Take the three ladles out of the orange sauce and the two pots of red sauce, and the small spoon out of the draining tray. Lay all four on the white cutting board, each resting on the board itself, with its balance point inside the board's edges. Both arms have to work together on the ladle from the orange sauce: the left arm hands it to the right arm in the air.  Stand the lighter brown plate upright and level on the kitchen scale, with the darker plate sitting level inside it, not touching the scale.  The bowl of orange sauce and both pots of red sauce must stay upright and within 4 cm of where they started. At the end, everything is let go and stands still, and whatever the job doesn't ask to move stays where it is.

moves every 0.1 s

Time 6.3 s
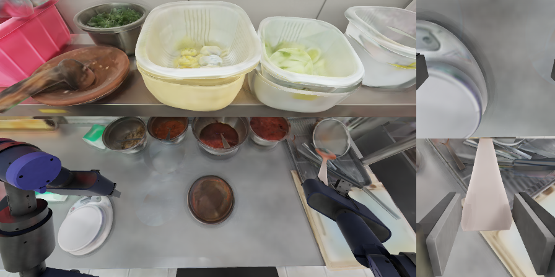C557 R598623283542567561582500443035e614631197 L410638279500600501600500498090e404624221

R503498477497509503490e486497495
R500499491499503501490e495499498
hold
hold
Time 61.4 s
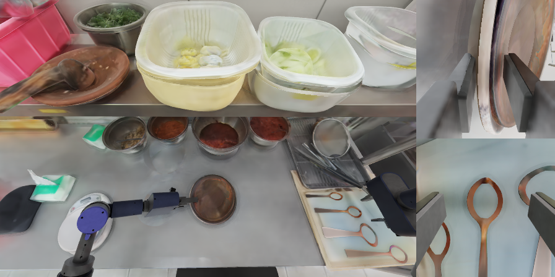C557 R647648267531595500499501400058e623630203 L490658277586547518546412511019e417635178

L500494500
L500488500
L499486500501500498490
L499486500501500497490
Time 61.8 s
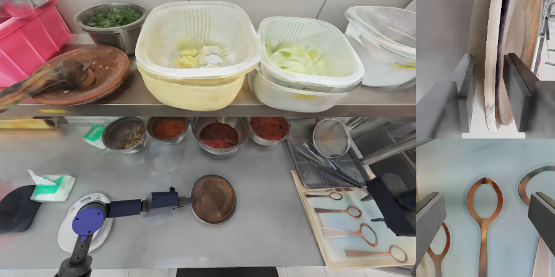C557 R647648267531595500499501400058e623630203 L490654277587546517545411510019e416635178

L499486500501500496490e490499500
L498485500501500495490e489499500
L498485499501500496490
L498486499501500496490
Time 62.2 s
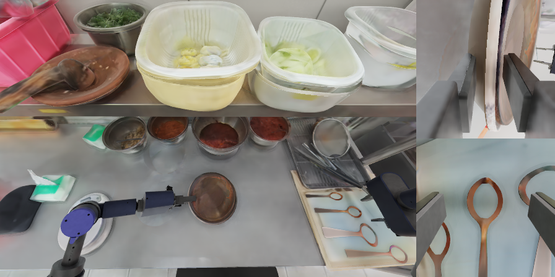C557 R647648267531595500499501400058e623630203 L489648277590541518540409509019e414635178

L498486499501500495490
L498486500501500495490
L498485500500500496490
L498485499500500496490
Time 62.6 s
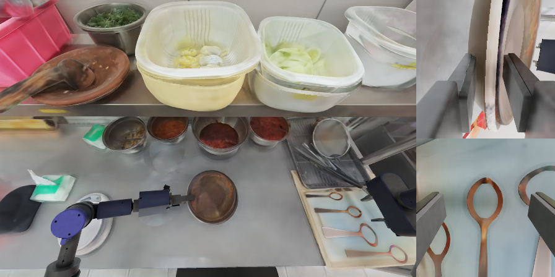C557 R647648267531595500499501400058e623630203 L488643276592535518534406508019e414635177

L499491500
L500498500e495500499
Le495500499
hold
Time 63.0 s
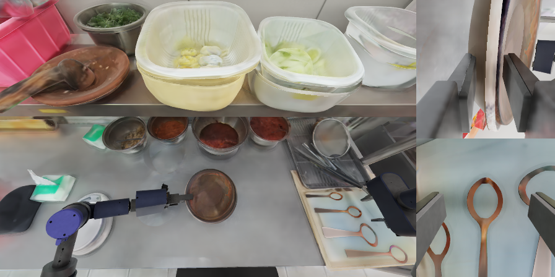C557 R647648267531595500499501400058e623630203 L487641277592533519533406508019e412635178

hold
hold
L490500499e495500499
L462501497498499500490e481498497
L429500493496499500490e464495495
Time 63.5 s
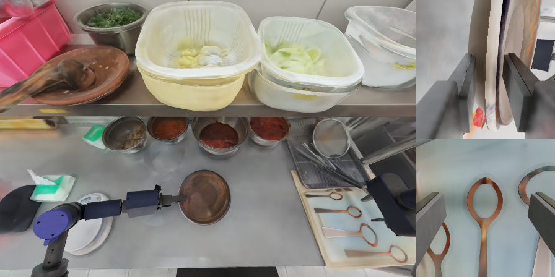C557 R647648267531595500499501400058e623630203 L481641276593533518532406509019e409635177

L404493488496499500490e451492493
L394480482e446488491
L397468478501499499490e447484490
L409462477504500499490e453483491
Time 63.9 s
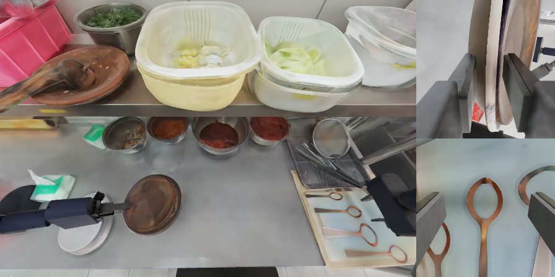C557 R647648267531595500499501400058e623630203 L434631267593532518530405512019e386629173

L431465478505501500490e462485494
L460476486503500500490e478490496
L484491495e491496498
L497498499
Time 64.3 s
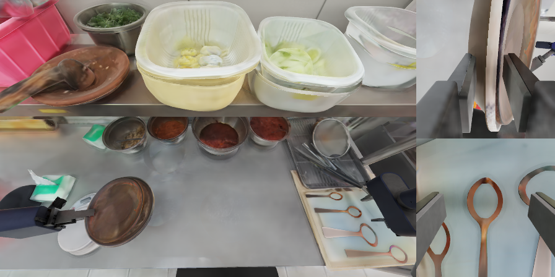C557 R647648267531595500499501400058e623630203 L418623262593531519530405508019e377625171

hold
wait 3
L486507499500498500490e497498495
L453522493499492500490e492495482
L419535482498486500490e488490468
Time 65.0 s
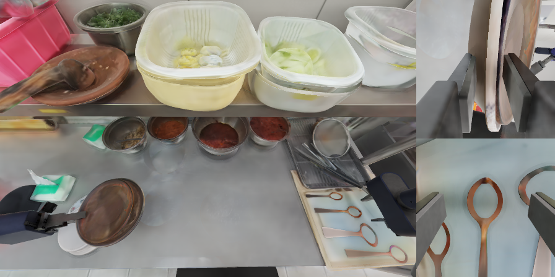C557 R647648267531595500499501400058e623630203 L405629260591531527529405510019e375624167

L404538470499483500490e486486462
L413531464500484500490e488486464
L444519471500489500490e493490476
L479507488500496500490e497496490
